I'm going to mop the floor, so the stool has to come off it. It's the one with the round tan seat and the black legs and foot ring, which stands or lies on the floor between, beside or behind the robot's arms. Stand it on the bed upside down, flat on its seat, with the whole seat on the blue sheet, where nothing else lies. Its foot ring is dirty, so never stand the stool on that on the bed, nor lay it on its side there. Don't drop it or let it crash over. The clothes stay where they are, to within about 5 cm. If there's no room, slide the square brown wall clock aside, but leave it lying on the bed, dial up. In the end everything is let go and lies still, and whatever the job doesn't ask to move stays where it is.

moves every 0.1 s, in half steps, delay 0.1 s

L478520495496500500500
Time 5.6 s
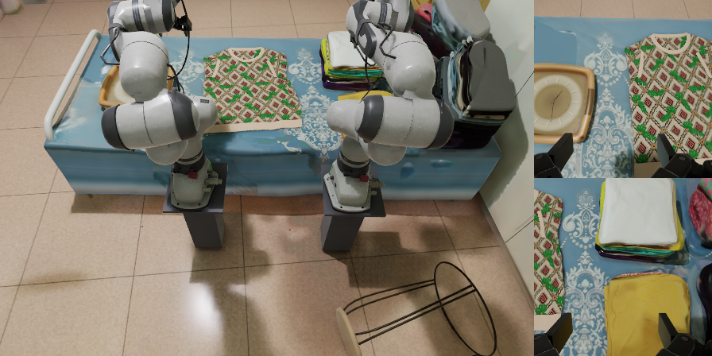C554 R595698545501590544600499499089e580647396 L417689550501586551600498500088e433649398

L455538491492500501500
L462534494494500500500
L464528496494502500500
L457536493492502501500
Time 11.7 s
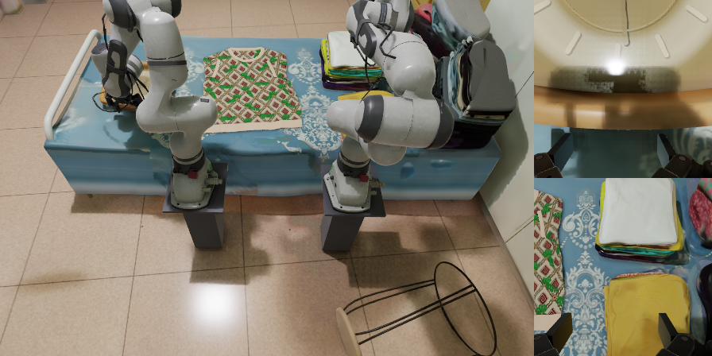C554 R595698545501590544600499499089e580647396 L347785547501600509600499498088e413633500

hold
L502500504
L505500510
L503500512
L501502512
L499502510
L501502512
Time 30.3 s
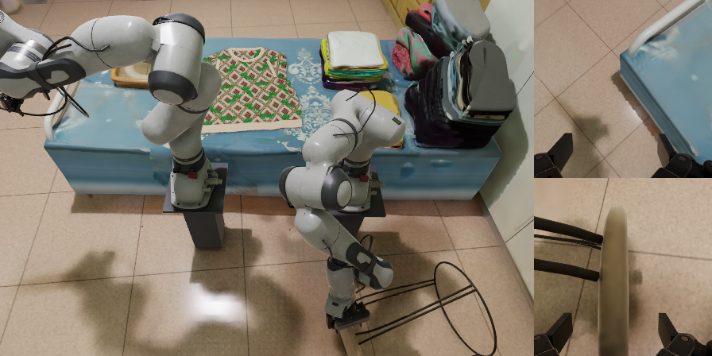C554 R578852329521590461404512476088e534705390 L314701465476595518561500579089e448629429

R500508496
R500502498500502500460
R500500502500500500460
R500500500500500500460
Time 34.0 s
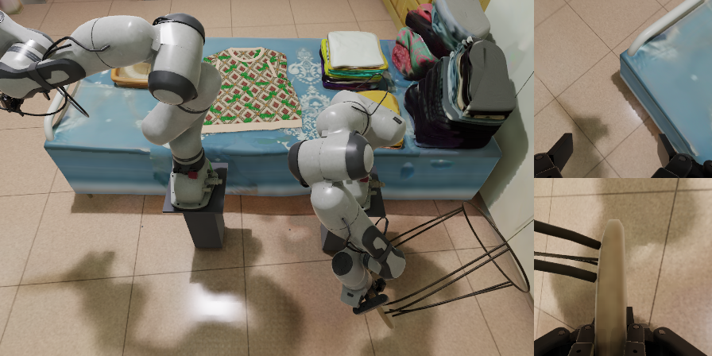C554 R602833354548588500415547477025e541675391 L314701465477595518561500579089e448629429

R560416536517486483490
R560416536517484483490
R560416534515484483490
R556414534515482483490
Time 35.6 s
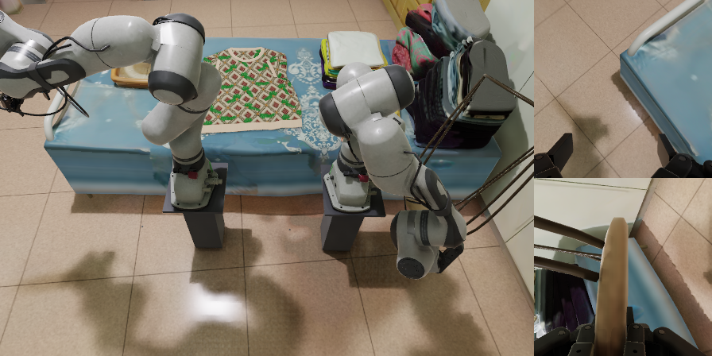C554 R648768400554550568460586469025e559641408 L314701465477595518561500579089e448629429

R524414567515476491490
R518416569515476491490
R515416575515474491490
R511418577515472491490
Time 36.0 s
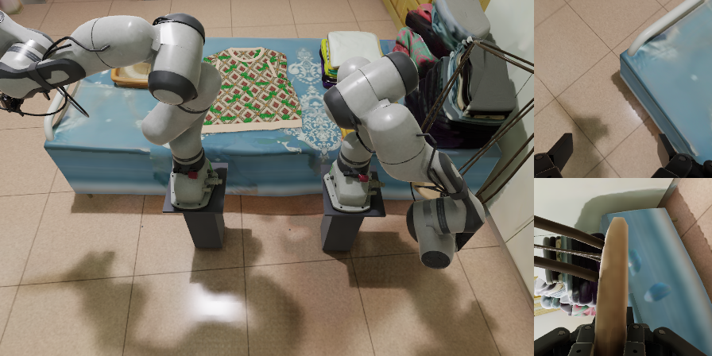C554 R651755414544541580469590471025e561637411 L314701465477595518561500579089e448629429

R509420576516472493490
R505422578516472495490e505490516
R503424580516472495490e501492512
R503450544510486495490
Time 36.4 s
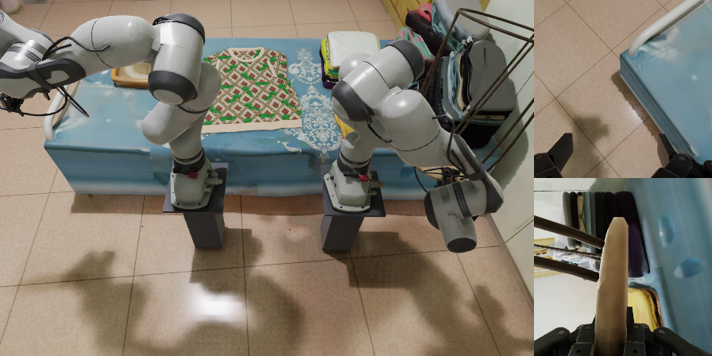C554 R652740434523531592479594473025e565634415 L314701465477595518561500579089e448629429

R506474508506498498490
R509486485504506498490
R506480494
R506480498
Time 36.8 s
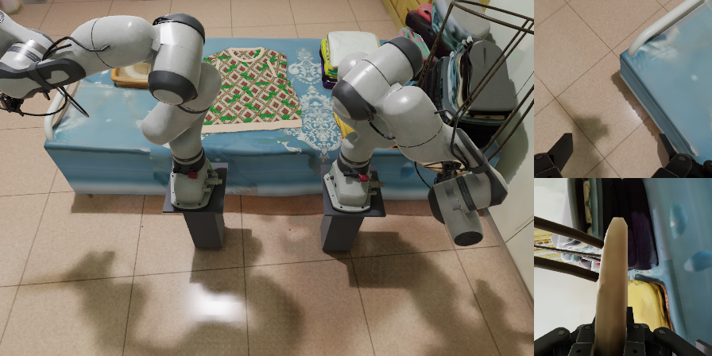C554 R651738438520530593480594474025e565633416 L314701465477595518561500579089e448629429

R508482495
R506486496
R502492498
hold
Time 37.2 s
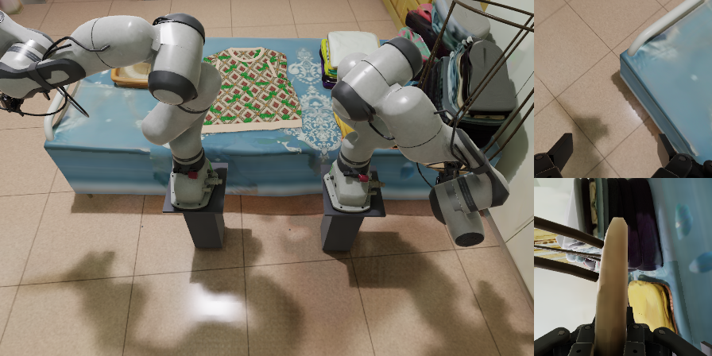C554 R652736438520528594482595476025e564633416 L314701465477595518561500579089e448629429

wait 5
R501492522502494500490
R501482542504488498490
R500476564506482500490
R498476568506482500490
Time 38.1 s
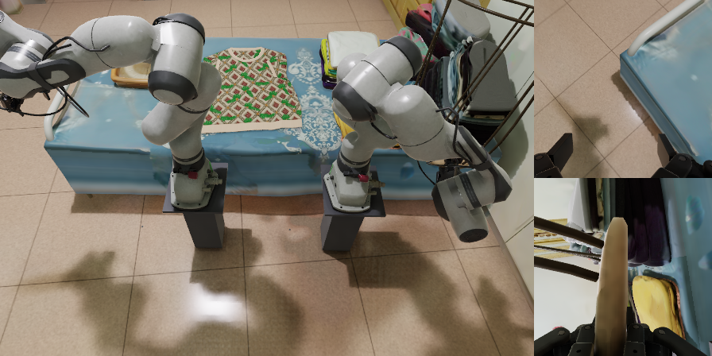C554 R652733442516526595483596477025e564633416 L314701465477595518561500579089e448629429

R499484546506488500490
R493488547504486500490e499504492
R489488553504482500490
R484484567504478500490
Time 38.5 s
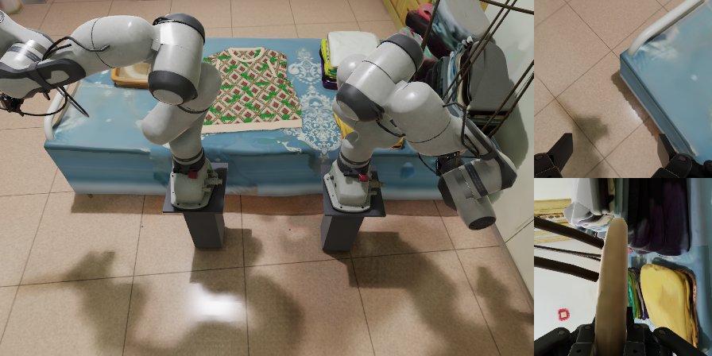C554 R651729454504521598487597479025e566633416 L314701465477595518561500579089e448629429

R482490567502480502490
R480492561500480502490
R476492564502478502490
R476494566500478502490
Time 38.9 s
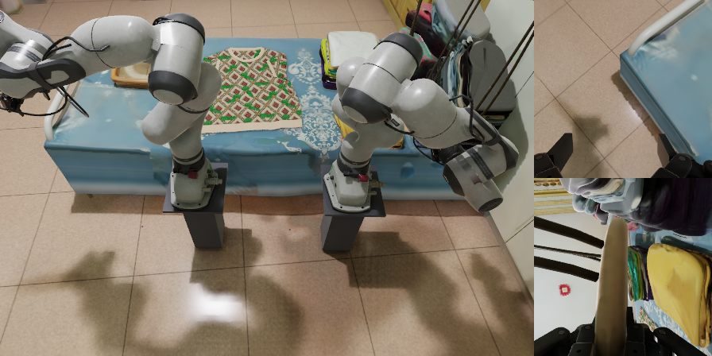C554 R646726468487520597490597479025e568633416 L314701465477595518561500579089e448629429

R474496566500478500490
R472496564500478500490
R472496564500478500490
R474496564498478500490e514502493
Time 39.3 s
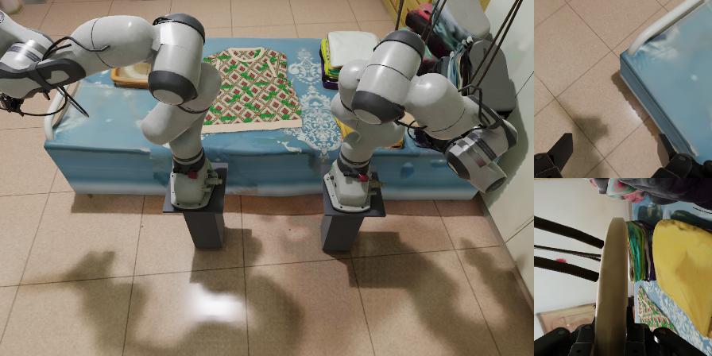C554 R640725481471519594493597478025e571632416 L314701465477595518561500579089e448629429

R472496562498480500490
R468498562498480500490
R464500560498480500490
R464498560498478500490
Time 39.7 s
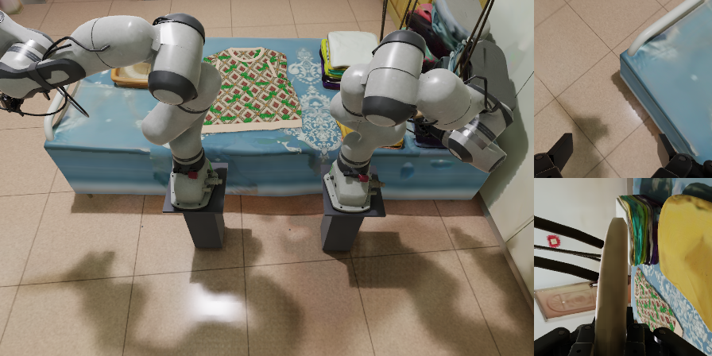C554 R633724493456521587498597476025e574632415 L314701465477595518561500579089e448629429

R464500560498480498490
R462500559496480498490
R460500557496480500490
R455500555498480500490
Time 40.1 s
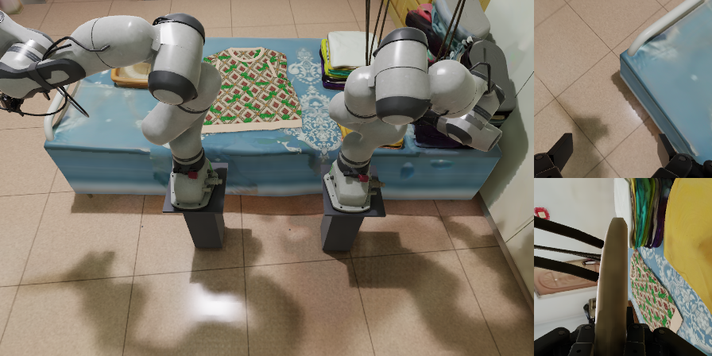C554 R626723504444523580502597474025e578631416 L314701465477595518561500579089e448629429

R457502553498482498490
R455504551496482498490
R451502551496480498490
R449502551498480498490
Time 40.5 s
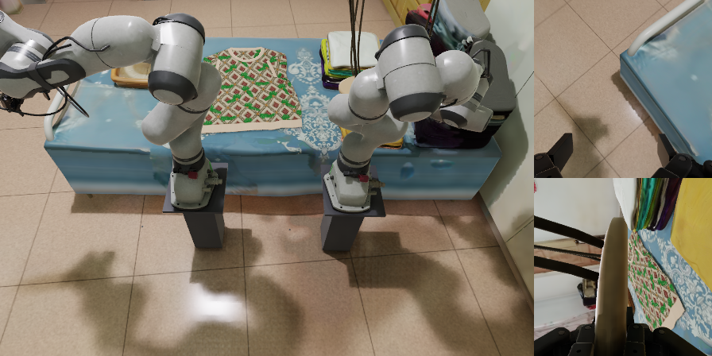C554 R616723514433525570507596473025e583630418 L314701465477595518561500579089e448629429

R451504547498482496490
R449506545496484496490
R447506544496484496490
R447504542498484498490
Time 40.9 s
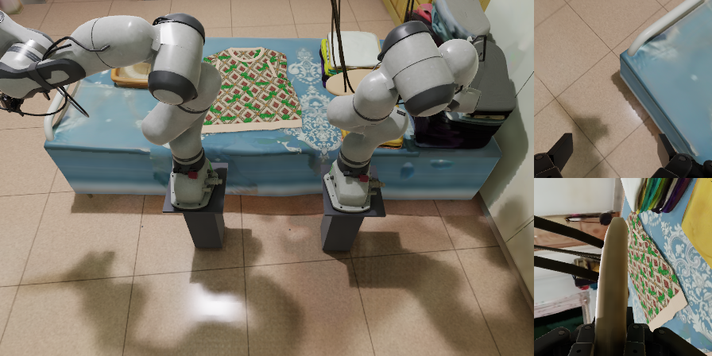C554 R604723525423528558514595472025e589629421 L314701465477595518561500579089e448629429

R444506540498484498490
R444506540498484496490
R442508540498484496490
R442508536498484496490e514488537
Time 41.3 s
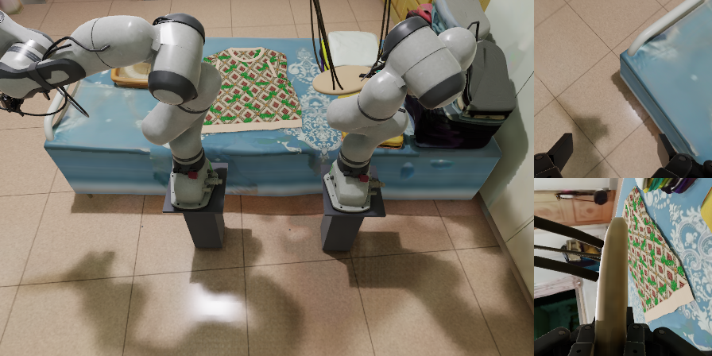C554 R591723533417531547520594473025e593628425 L314701465477595518561500579089e448629429

R442508534498484496490
R442508532498486494490
R442508532498488496490
R440508530498488496490
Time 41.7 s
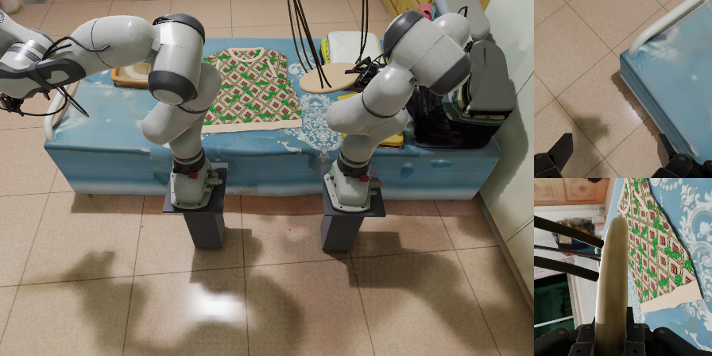C554 R578724539413534536526593475025e595626432 L314701465477595518561500579089e448629429

R440508528498486496490
R438510528498486494490
R438510526498488496490
R440510526498488496490
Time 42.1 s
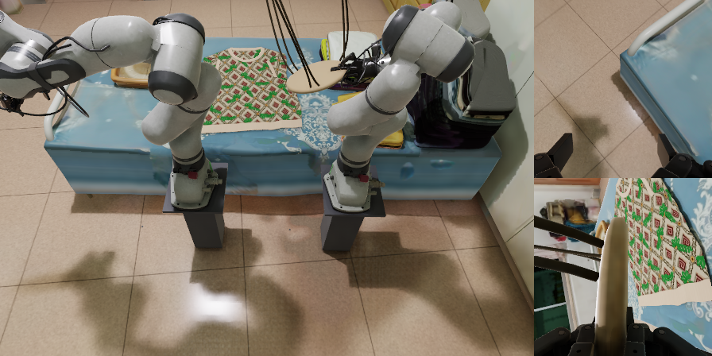C554 R565725544411537526531592476025e596624439 L314701465477595518561500579089e448629429

R439512524498488496490
R439512524500490496490
R437512522500490496490
R437512520500490496490
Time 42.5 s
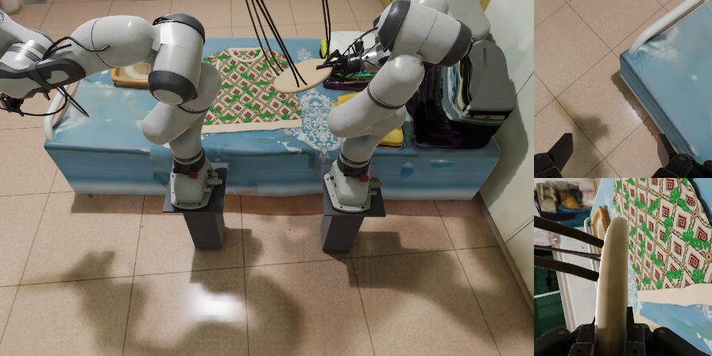C554 R551727549410539518535591478025e596623447 L314701465476595518561500579089e448629429

R437512520500490494490
R439514520500492496490
R437514516500492496490
R437516518500492496490
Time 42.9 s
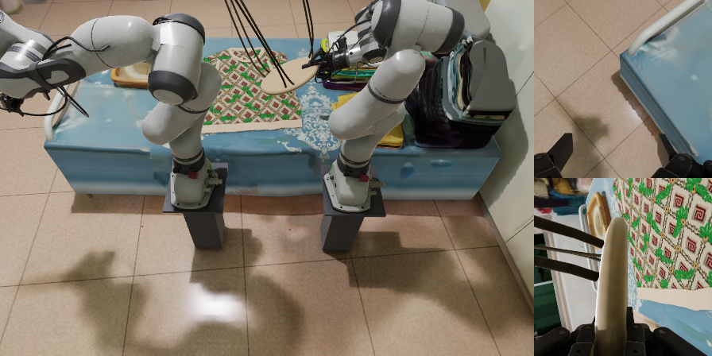C554 R537728552409541511539590481025e593622455 L314701465476595518561500579089e448629429

R437516518500492494490
R437516516500492496490
R439516514500494498490
R439516514502494498490
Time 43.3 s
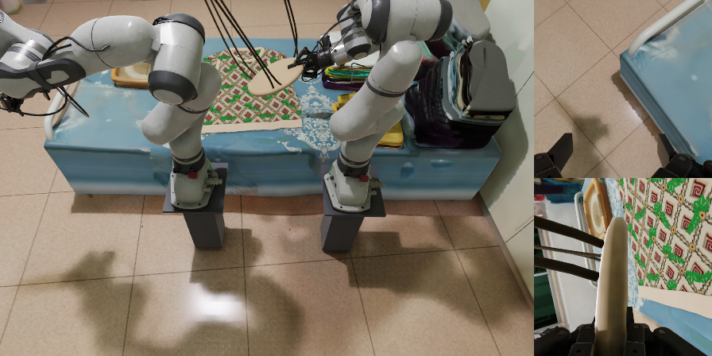C554 R523730554410543505541589483025e588621463 L314701465477595518561500579089e448629429

R437518512502494496490
R437518512500494496490
R439518512500494496490
R439518512502494496490
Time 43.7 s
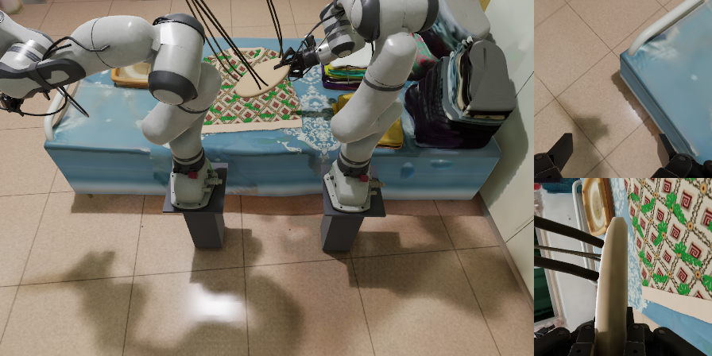C554 R509732556410543500543589485025e582622469 L314701465477595518561500579089e448629429

R439518512502494496490
R439518510
R438522508502496498490
R438522508502496498490
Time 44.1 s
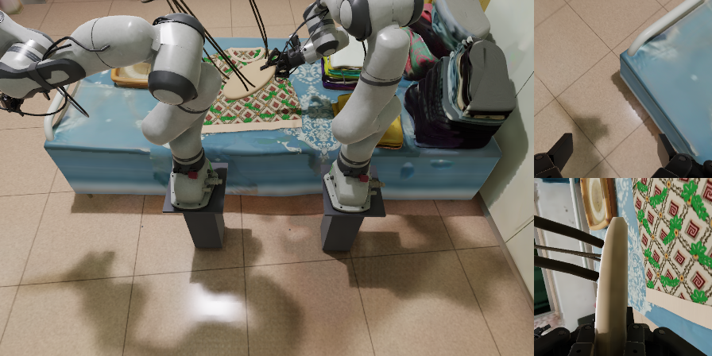C554 R495735558410544496544589487025e575623476 L314701465477595518561500579089e448629429

R438520508502496498490
R439520510502496498490
R438520508
R438522506502496498490
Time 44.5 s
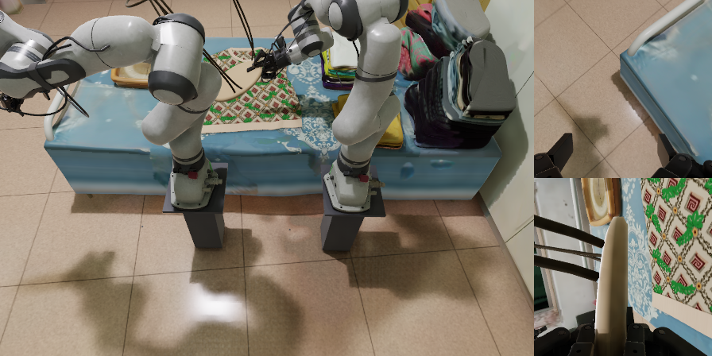C554 R481737558410544493544589489025e568626481 L314701465477595518561500579089e448629429

R438524506
R438524506504496498490
R440522506
R438522504504498498490
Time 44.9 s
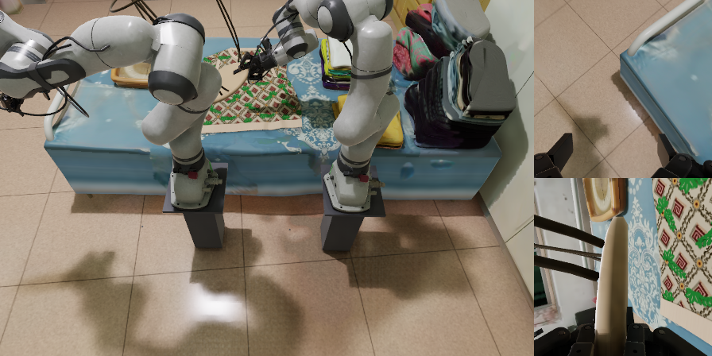C554 R466740559411544491544589491025e561629486 L314701465477595518561500579089e448629429

R438524504504498500490
R438524504
R440526504502498500490
R440526504
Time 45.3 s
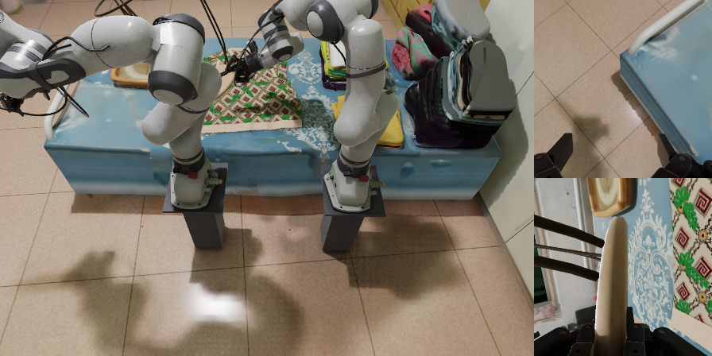C554 R452744558410542489543590493025e554634490 L314701465477595518561500579089e448629429

R438522502504498500490
R438526502e471528524
R438526502504498500490e473528524
R440526504
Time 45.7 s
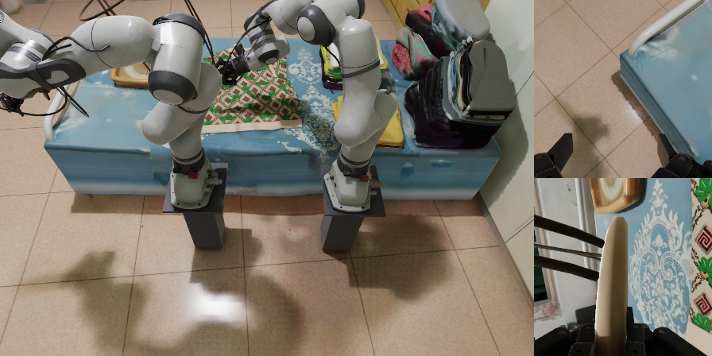C554 R438747558410541488542591495025e547639493 L314701465477595518561500579089e448629429

R438526502504498500490
R438528498506500500490
R438526496
R440526498504500500490
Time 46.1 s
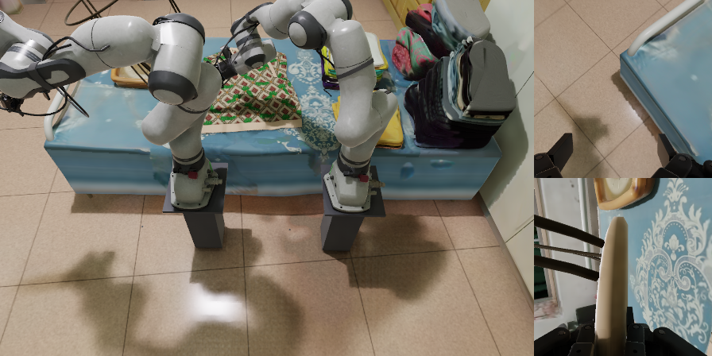C554 R424750557409540488540591497025e540645497 L314701465477595518561500579089e448629429

R438526500504500500490
R438526498504500502490
R440530496
R439530494506500500490
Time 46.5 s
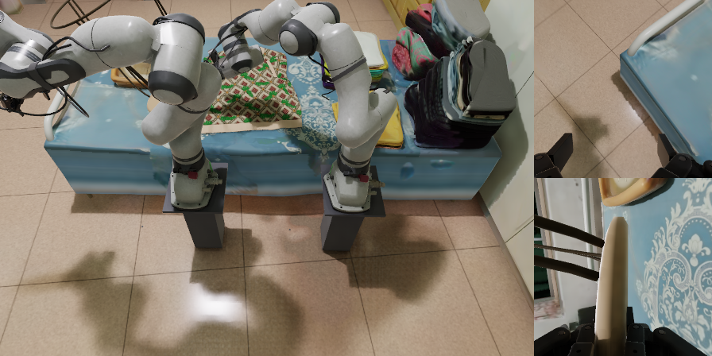C554 R412752556408538488538592498025e534651499 L314701465477595518561500579089e448629429

R440528496506502500490
R437530492506502502490
R437532490
R449532491504502500490
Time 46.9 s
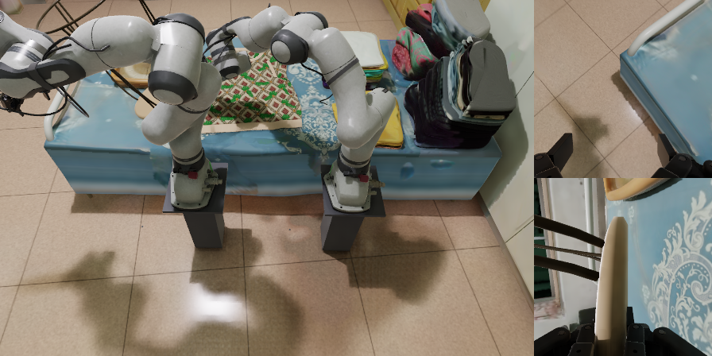C554 R397756553407535489536593500025e527660499 L314701465477595518561500579089e448629429

R458538495504502500490
R466540496
R472540496504500500490
R484540497
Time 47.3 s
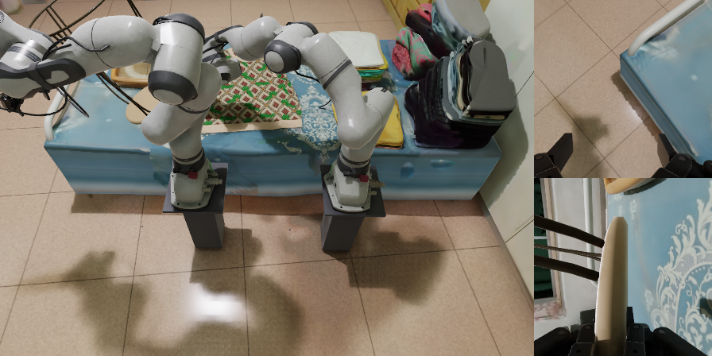C554 R388761551406534489534594501025e522668499 L314701465477595518561500579089e448629429

R494536500504498498490
R502536506
R502534504
R502526500
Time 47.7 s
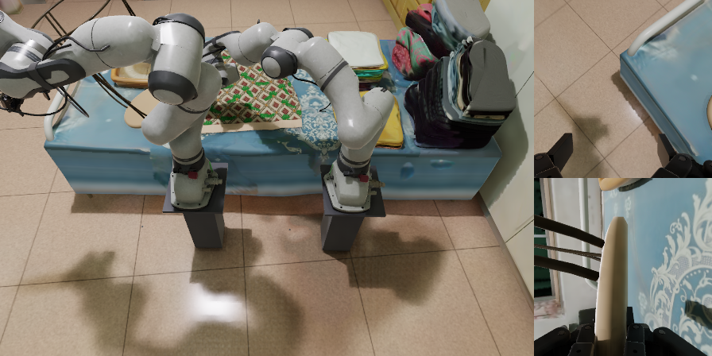C554 R385766551406533488533594501025e519674500 L314701465477595518561500579089e448629429

R502522500
R502524500e501514510
R504530502e501516512
R506532504504498498490
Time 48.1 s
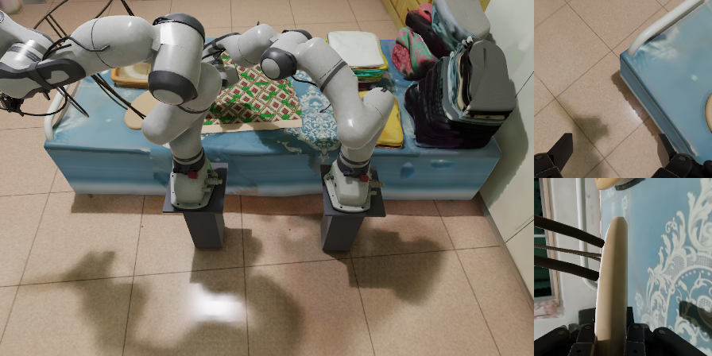C554 R385769550406533488533594501025e519675501 L314701465477595518561500579089e448629429

R506524504
R506520500
R506518498
R506518498
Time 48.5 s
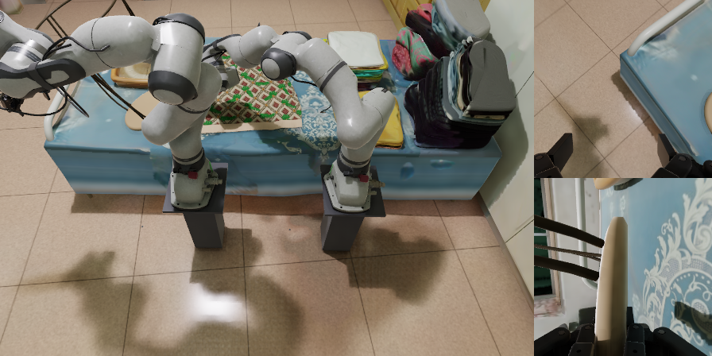C554 R385770551406532488532595502025e519677502 L314701465477595518561500579089e448629429

R506518498
R506518498
R506518498
R504516500
R504514500
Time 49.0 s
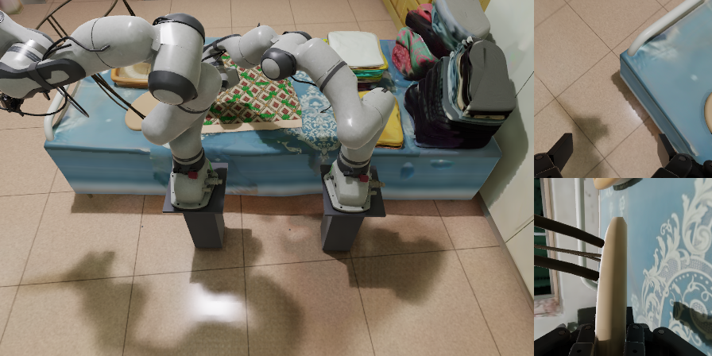C554 R385770551406533488532595503025e519677502 L314701465477595518561500579089e448629429

R504512498
R502506498
R502506498
R502506498
R502506498
R502506498
R490496497500500496518
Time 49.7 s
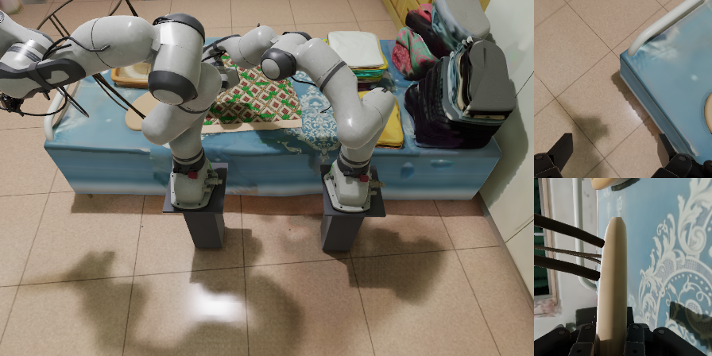C554 R386771551407533488533594503025e519677502 L314701465477595518561500579089e448629429

R480484495499500492518
R490476497501500488536
R506464502501500488529
R521468509501500486536
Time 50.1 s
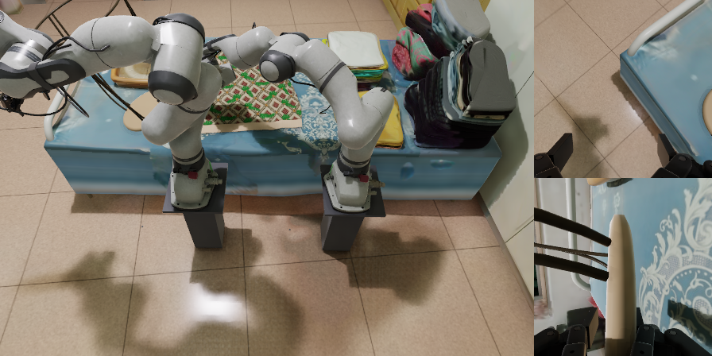C554 R384770550409540488540592504045e518676499 L314701465477595518561500579089e448629429

R520480507501500484527
R510504501501500484529
R508518501499500486521
R514528507499500490512
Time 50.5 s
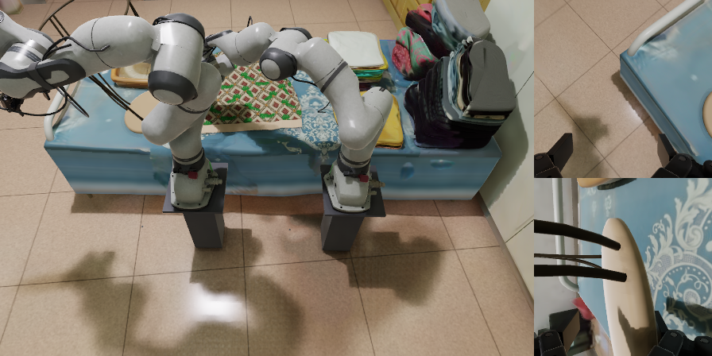C554 R387769550415551489551586505081e518672497 L314701465477595518561500579089e448629429

R517532511499500492500
R517524509
R516516507
R518498507
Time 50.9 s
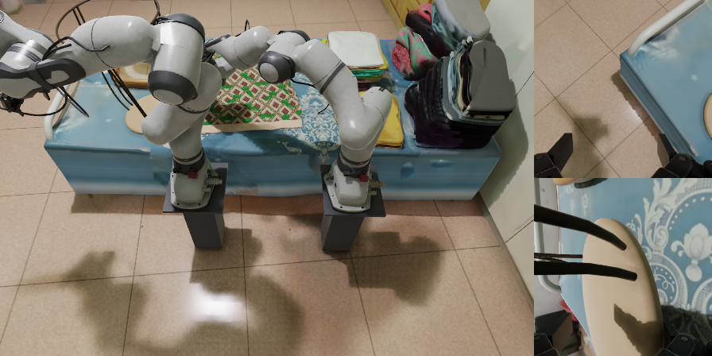C554 R391777551418556489556583506089e517674497 L314701465477595518561500579089e448629429

R525488508
R531468508
R538458506
R540440505
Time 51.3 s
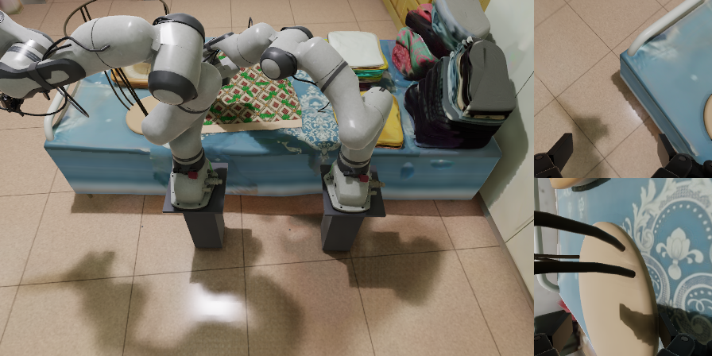C554 R396776552418556489556583506089e519670497 L314701465477595518561500579089e448629429

R544436505
R546424503
R548412503
R552404503
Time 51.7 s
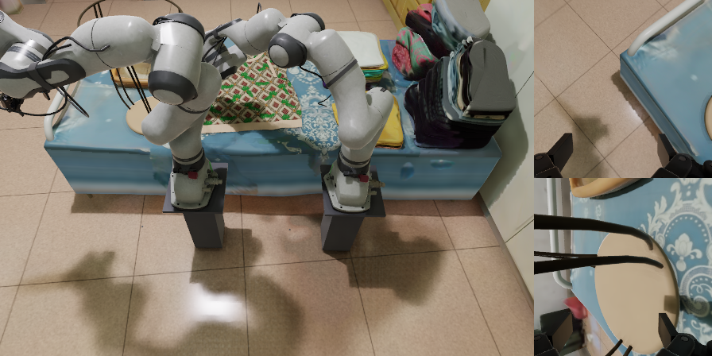C554 R404761553417555490555583506089e526657495 L314701465477595518561500579089e448629429

R554410503
R550428503
R544440503
R526470500
